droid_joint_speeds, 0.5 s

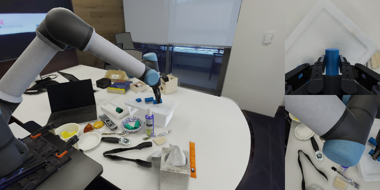R joints -209 -41 79 -136 -93 19, 729 -272 169, 10 -13 -99, -75 -66 1, 27. Camera -47 -660 653, 74 49 -46, 53 -85 -4

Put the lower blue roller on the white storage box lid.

[0.00, 0.01, 0.01, -0.02, 0.00, 0.00, 1.00]
